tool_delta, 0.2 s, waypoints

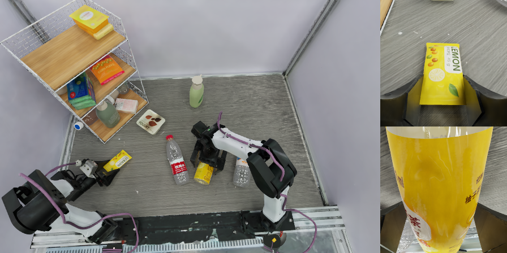R 69 900 237, -2 100 -10, 95 -2 -33, 88. L -346 895 243, 64 18 75, 77 -5 -64, 56. Camera 922, 0 90 44, 100 0 0

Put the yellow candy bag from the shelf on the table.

R500500500500500500500 L499499504499504505459
